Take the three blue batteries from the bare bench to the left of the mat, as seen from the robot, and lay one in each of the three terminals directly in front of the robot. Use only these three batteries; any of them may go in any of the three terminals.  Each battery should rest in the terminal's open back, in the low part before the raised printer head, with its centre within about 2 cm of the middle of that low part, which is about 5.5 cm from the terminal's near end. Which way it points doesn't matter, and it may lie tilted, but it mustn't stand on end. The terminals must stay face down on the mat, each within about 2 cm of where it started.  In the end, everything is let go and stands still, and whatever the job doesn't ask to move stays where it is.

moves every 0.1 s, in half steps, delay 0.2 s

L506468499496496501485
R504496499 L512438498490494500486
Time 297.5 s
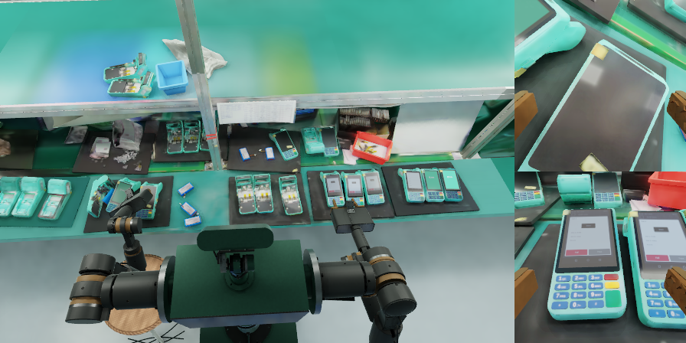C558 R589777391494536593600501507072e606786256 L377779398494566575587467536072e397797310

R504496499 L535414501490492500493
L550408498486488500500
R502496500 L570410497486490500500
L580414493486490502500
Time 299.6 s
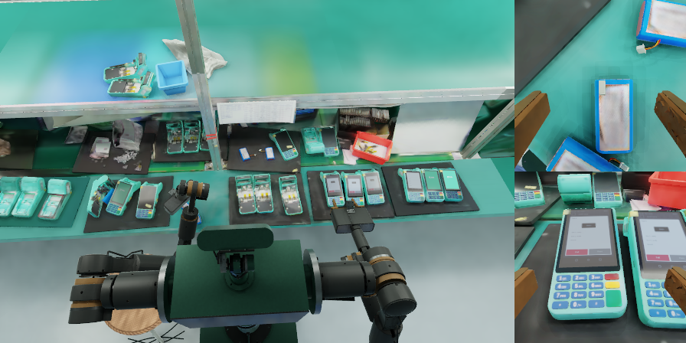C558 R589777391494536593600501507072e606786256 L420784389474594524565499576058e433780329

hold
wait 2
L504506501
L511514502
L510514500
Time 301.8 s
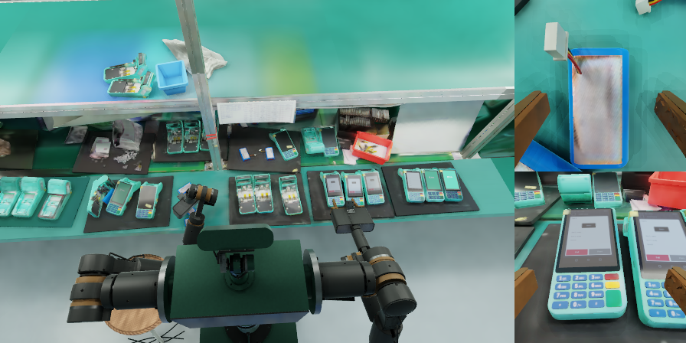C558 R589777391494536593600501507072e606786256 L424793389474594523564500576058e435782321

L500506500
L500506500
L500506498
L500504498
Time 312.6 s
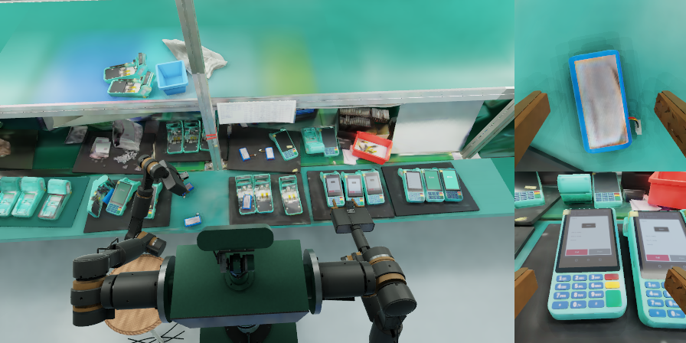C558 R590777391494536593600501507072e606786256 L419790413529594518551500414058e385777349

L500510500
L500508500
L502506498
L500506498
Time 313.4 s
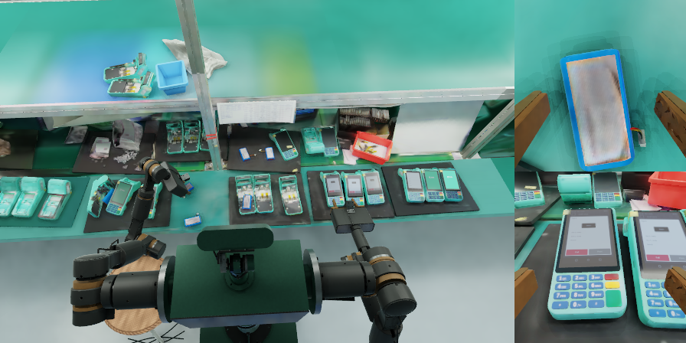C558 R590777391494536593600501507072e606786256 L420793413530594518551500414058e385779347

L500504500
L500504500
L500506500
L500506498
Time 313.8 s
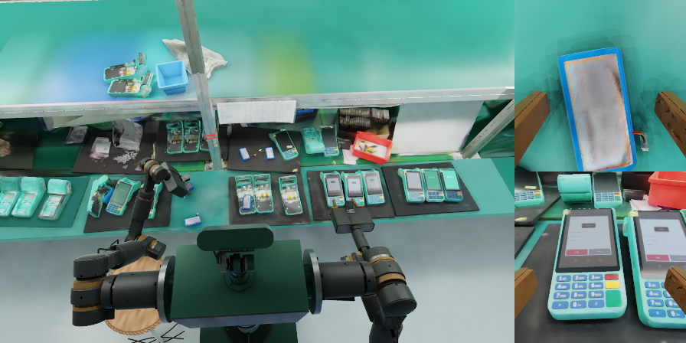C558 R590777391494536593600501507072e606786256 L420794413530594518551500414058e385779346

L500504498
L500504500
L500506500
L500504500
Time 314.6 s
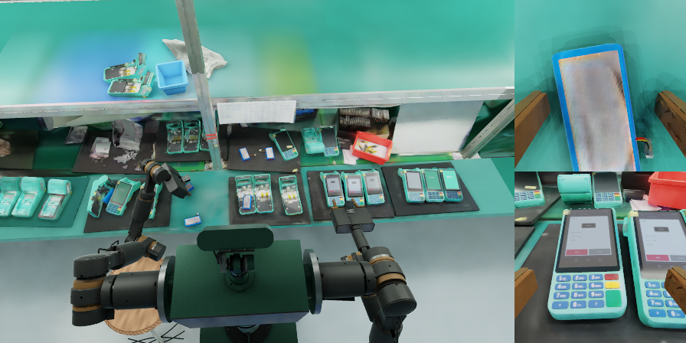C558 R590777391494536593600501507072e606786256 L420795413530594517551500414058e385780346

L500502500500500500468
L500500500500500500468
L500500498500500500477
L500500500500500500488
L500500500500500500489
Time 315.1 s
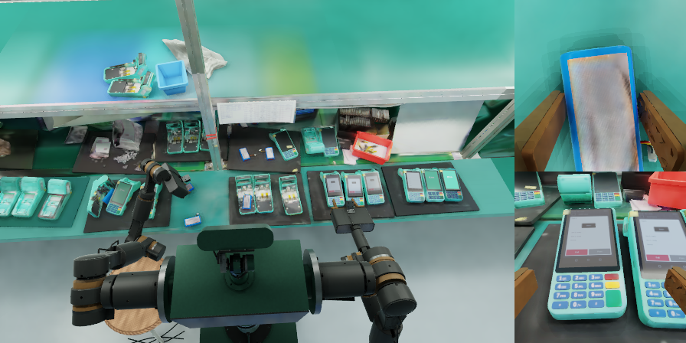C558 R590777391494536593600501507072e606786256 L420795413530594518551500414038e385780346

L500500500500500500489
L500500500500500500489
L500486500
L500472500
L506448501502494500490
L512430500502488500490
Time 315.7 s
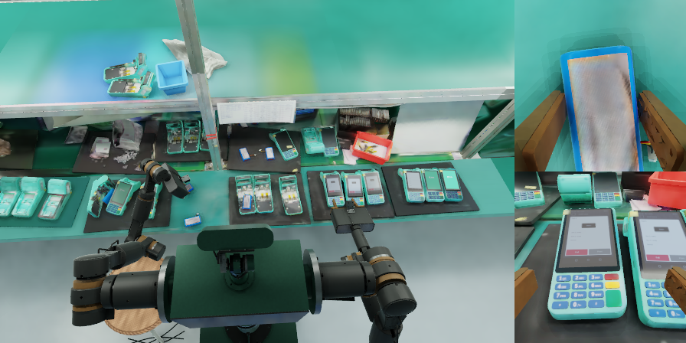C558 R590777391494536593600501507072e606786256 L420794413529594517551500414037e385779347

L534418497502484500490
L552414494502484500490
L571416491502486500490
L581420489502484500490
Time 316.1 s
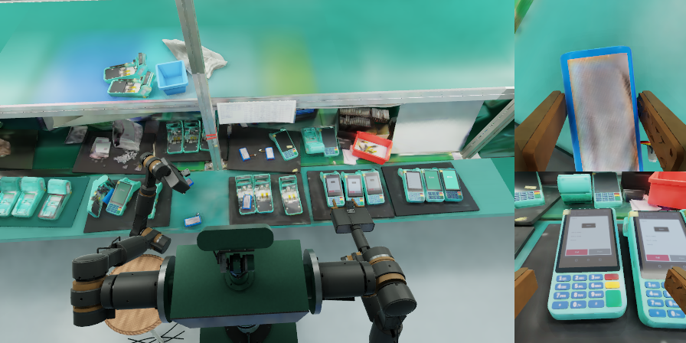C558 R590777391494536593600501507072e606786256 L424780412527594520560500420037e392774353

L591424485502484498490
L593426483500484498490
L555458491500492500490
L518486497
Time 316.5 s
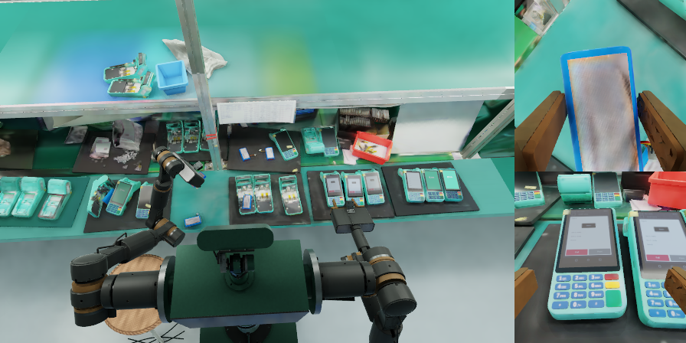C558 R590777391494536593600501507072e606786256 L441764409525594524570500428037e407765359

L498500500
hold
hold
hold
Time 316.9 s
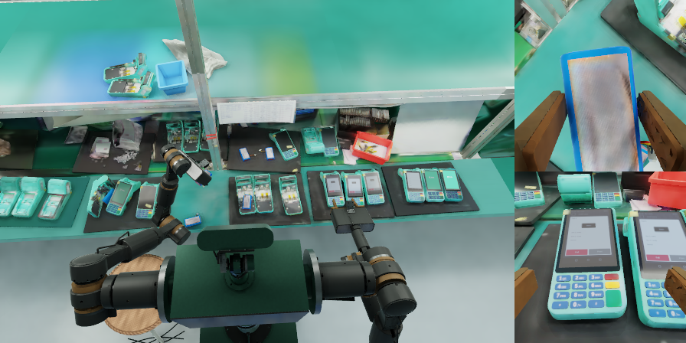C558 R590777391494536593600501507072e606786256 L446760408524594525571500430037e414761359

hold
L518508499498498500490e509502494
L568532497494490501490e536506484
L628558488490482502490e568510467
L670574475488478502490e592508453
L692574461494476503490e602502443
L693560451503478504490e602494439
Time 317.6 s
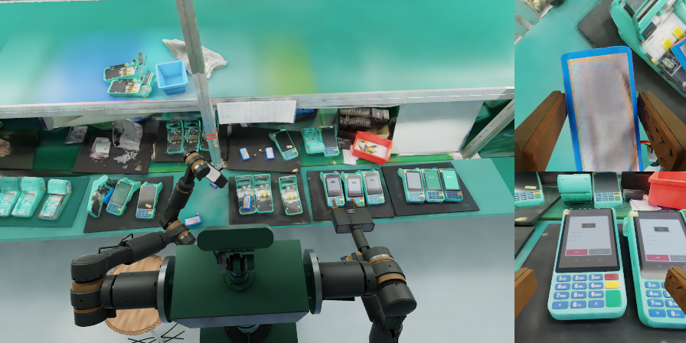C558 R590777391494536593600501507072e606786256 L464768408521595523578498438037e423762355

L672540448508482501490e590486443
L635522456510486498490e570484454
L582508471506492497490e542488471
L530502487e517494489
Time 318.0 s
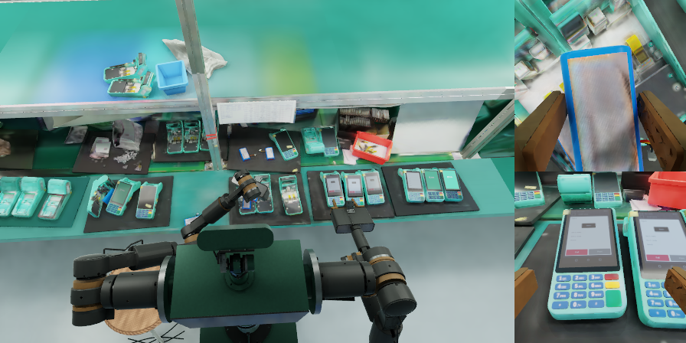C558 R590777391494536593600501507072e606786256 L501779399516595529588500452037e441761344

L506500497
hold
hold
hold
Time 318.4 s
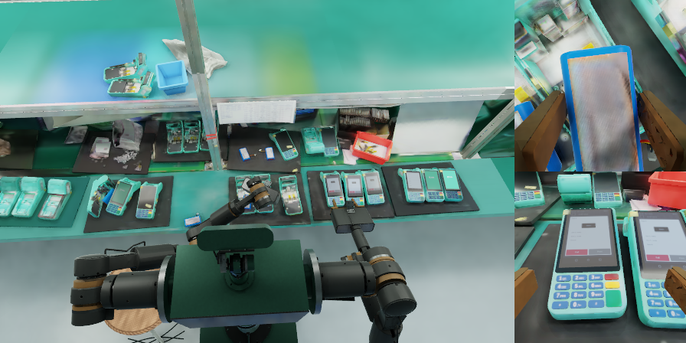C558 R590777391494536593600501507072e606786256 L508780397516594530589500454037e446760341

L500508500
L500514502
L500516500
L498516500
L498514500
L500512500e508506485
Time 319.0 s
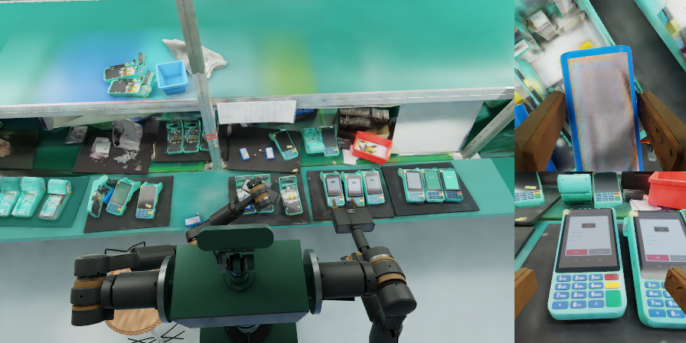C558 R590777391494536593600501507072e606786256 L509782397516594530589500454037e445761341

L500508500e509506482
L502508498
L500508500
L500508500
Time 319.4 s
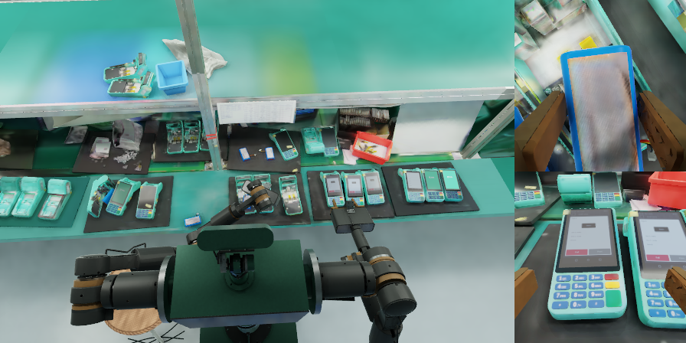C558 R590777391494536593600501507072e606786256 L509785397516594531589500454037e446763339

L500508500
L500506500
L500506500e508504487
L500506500e510504486
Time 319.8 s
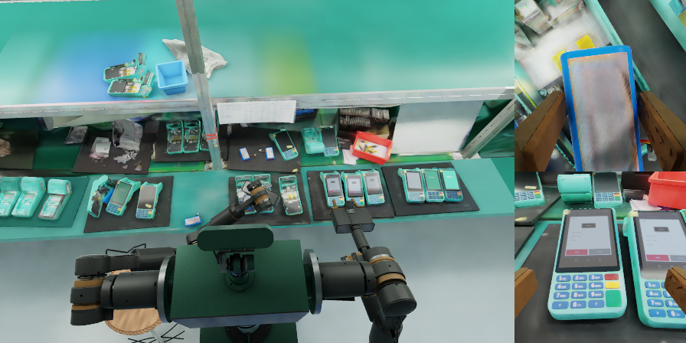C558 R590777391494536593600501507072e606786256 L509786397516594530589499454037e446763338

L502506498
L500504500
L500504500
L500506500
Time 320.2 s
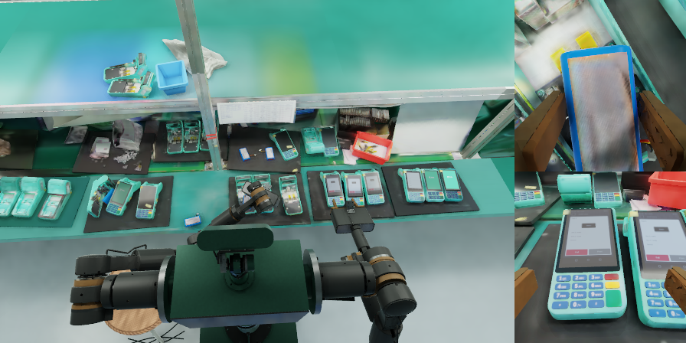C558 R590777391494536593600501507072e606786256 L509787397516594531589500454037e446764336

L500506500
L500506500
L500504500e506502489
L500504500e508502489
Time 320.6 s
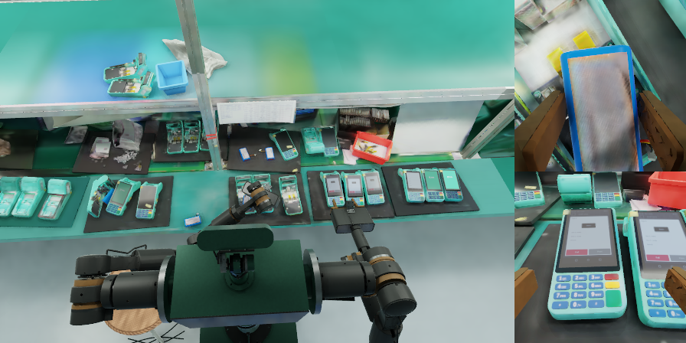C558 R590777391494536593600501507072e606786256 L509788397516594530589500454037e446764336

L502506498
hold
hold
hold
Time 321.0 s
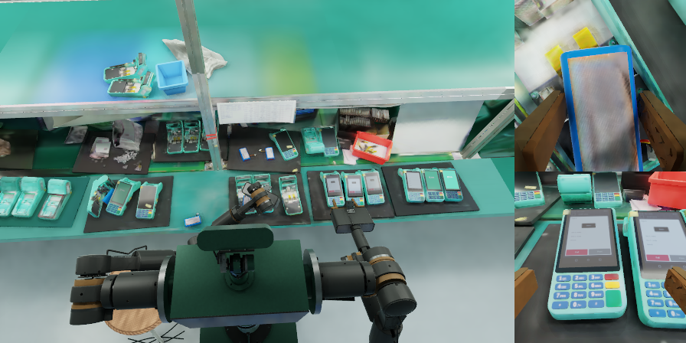C558 R590777391494536593600501507072e606786256 L509789397516594531589500454037e447765335

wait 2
L500500500500500500514
L500500500500500502510
L500500500500500500505
hold
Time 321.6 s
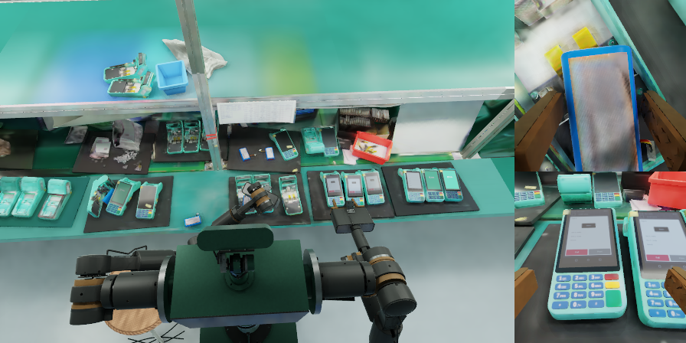C558 R590777391494536593600501507072e606786256 L509790397516594531589500454045e447765335

hold
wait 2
L500486500
L500472500
L496448499502506500500
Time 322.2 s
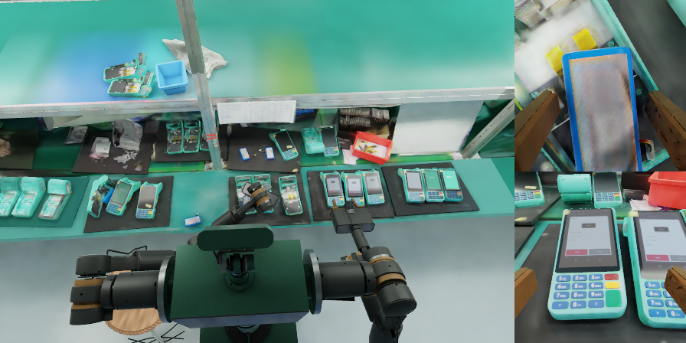C558 R590777391494536593600501507072e606786256 L509789397516594530589500454047e447764335

L489428498504512497500
L470418493505520495500
L453416487505524493500
L437420484505526493500
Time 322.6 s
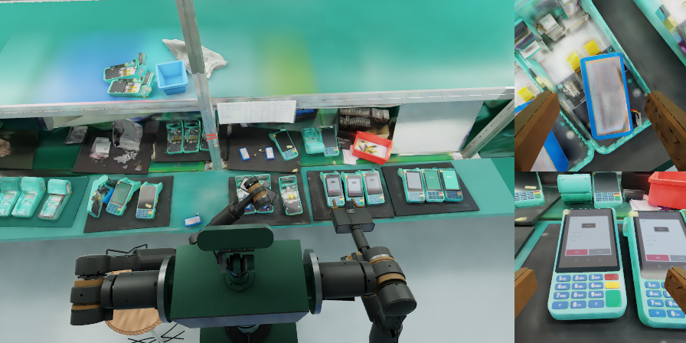C558 R590777391494536593600501507072e606786256 L506777396519593531585500448047e448762337

L426422481505526493500
L456456491503514495500
L490488500
hold
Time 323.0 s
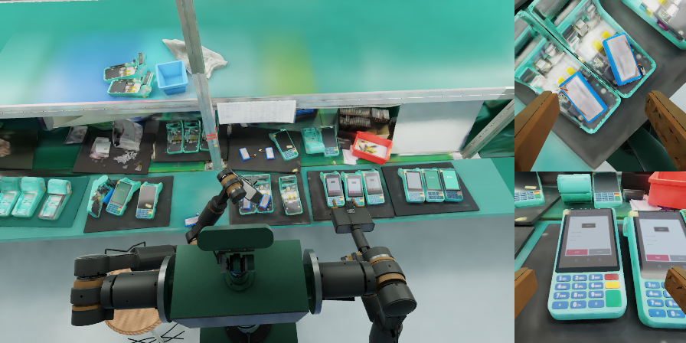C558 R590777391494536593600501507072e606786256 L494762392528591529575498433047e445761340

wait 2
L492510499498502498500e492508499
L469534497493510497500e471528498
L438562494489520494500e443554497
L407580487488528488500e416574491
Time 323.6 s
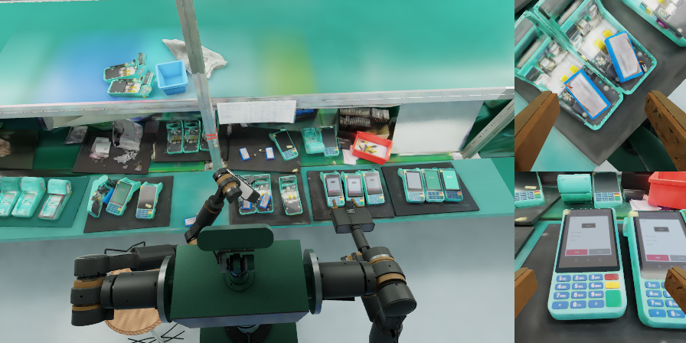C558 R590777391494536593600501507072e606786256 L492762392530591527573497431047e442763341

L379582479492532485500e396584480
L360576472497534484500e380584473
L348560464506532485500e371578464
L347542458514532488500e367566456
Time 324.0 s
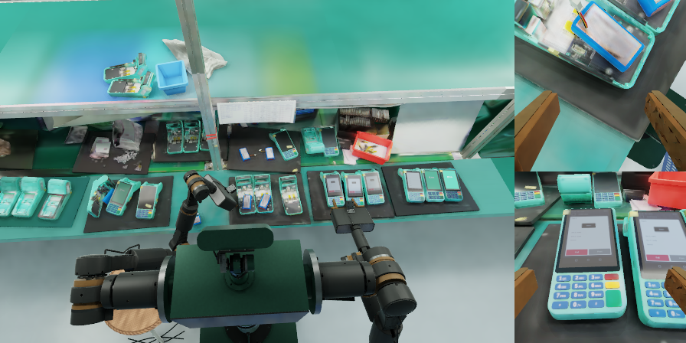C558 R590777391494536593600501507072e606786256 L471778388544589513554486417047e425777338

L359526452521530493500e375550455
L379512453524526496500e392536457
L409504460520520499500e417522465
L446502476510510500500e450510480
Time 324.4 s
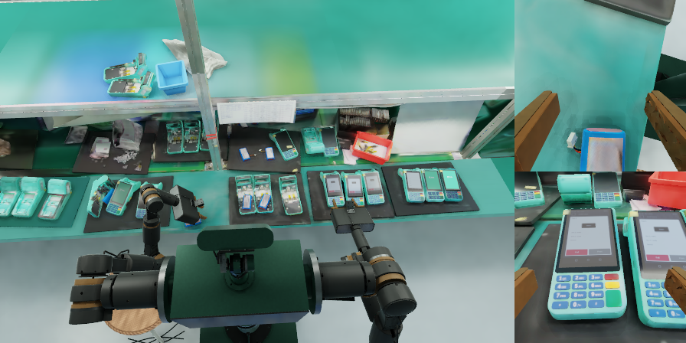C558 R590777391494536593600501507072e606786256 L441785378554584511530493405047e400790330

L480502491e481504493
L496500499
hold
hold
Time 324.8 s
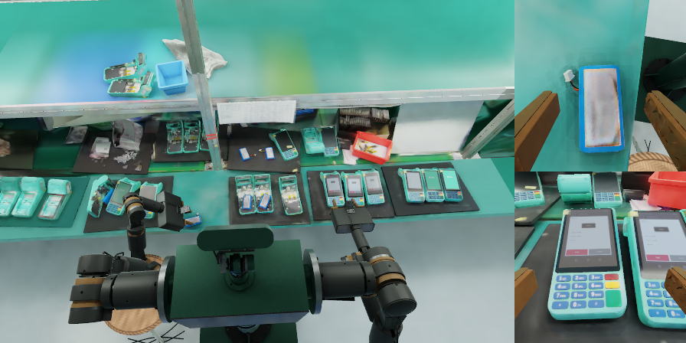C558 R590777391494536593600501507072e606786256 L432785374554583513523500403047e390792326

hold
L502508500500498500511
L502516502500498500511
L502518500500498500500
L504516499500496500500
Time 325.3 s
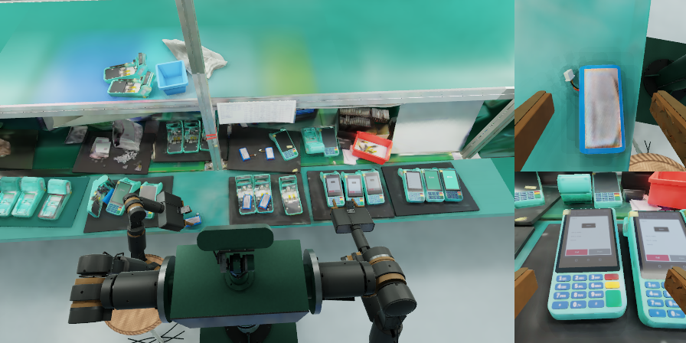C558 R590777391494536593600501507072e606786256 L432786374555583513524500403056e390793325

L504514499
L502512500500498500500
L502510500
L502508498
